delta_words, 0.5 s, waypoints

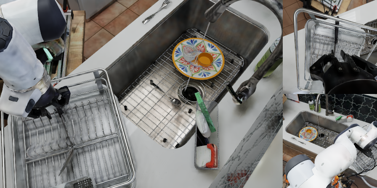R -258 656 283, 0 100 0, 88 0 48, 35. Camera 777, 0 88 47, 100 -1 0

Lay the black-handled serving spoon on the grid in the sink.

R right 7 down 75 near 7 tipaway 0 close 1
